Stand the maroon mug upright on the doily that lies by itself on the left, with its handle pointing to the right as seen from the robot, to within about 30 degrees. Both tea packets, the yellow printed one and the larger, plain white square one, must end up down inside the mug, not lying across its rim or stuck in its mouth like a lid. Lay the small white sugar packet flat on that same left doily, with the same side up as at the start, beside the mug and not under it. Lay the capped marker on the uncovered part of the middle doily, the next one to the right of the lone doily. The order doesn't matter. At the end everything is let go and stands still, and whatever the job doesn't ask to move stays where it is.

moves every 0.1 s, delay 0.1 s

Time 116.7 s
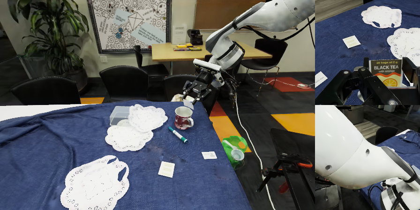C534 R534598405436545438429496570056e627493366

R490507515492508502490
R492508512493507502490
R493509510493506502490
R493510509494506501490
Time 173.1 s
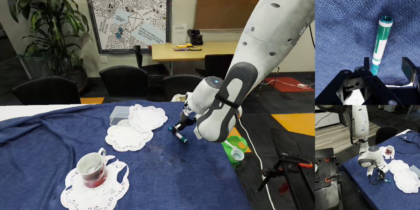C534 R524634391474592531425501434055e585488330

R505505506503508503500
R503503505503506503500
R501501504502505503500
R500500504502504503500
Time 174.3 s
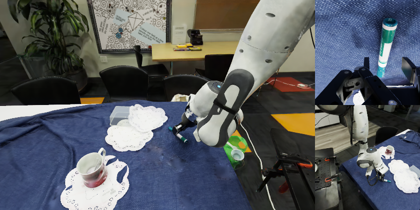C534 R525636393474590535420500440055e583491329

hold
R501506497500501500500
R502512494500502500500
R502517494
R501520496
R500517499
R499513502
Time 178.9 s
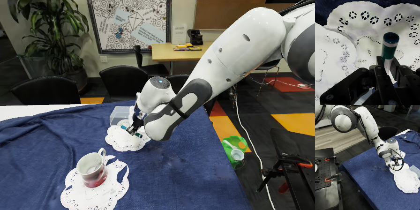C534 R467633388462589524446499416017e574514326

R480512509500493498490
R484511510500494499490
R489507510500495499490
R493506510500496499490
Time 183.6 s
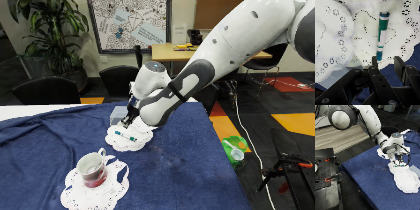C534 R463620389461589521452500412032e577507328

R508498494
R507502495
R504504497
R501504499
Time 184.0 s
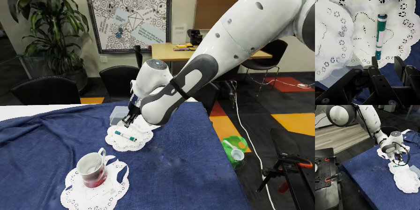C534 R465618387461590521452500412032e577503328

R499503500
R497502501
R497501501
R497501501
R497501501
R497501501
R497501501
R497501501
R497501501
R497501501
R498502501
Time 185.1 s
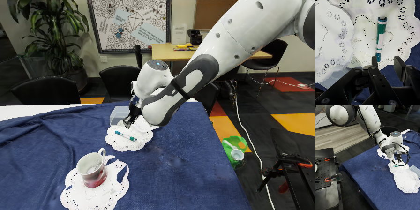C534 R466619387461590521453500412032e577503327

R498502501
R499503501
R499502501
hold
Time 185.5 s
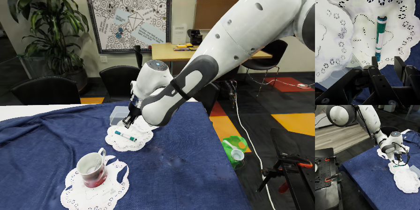C534 R465619387461590521453500412032e577504328

hold
hold
hold
hold
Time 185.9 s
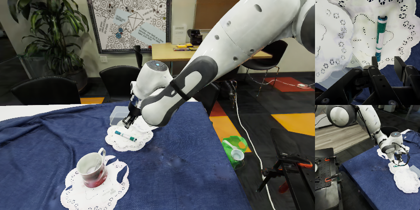C534 R465619387461590521453500412032e577504328

hold
hold
hold
hold
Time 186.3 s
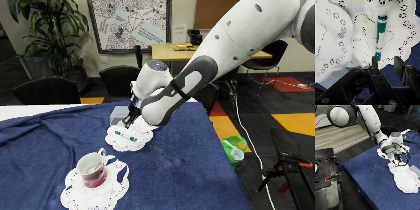C534 R465619387461590521453500412032e577504328

hold
hold
hold
hold
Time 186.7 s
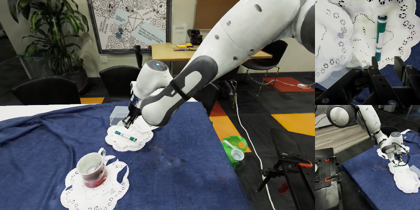C534 R465619387461590521453500412032e577504328

hold
hold
hold
hold
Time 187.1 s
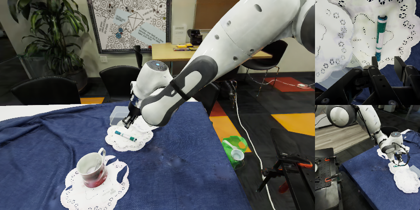C534 R465619387461590521453500412032e577504328

done
